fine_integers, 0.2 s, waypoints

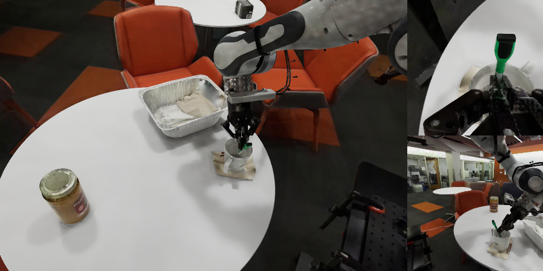R 556 -93 119, -43 42 -80, 72 69 -3, 9. Camera 424 477 729, 30 -63 -72, -86 -51 8
55609,-9318,11867,-9970,-23143,-2959,909

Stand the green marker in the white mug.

56464,-9574,9885,-9725,-23510,-3169,0
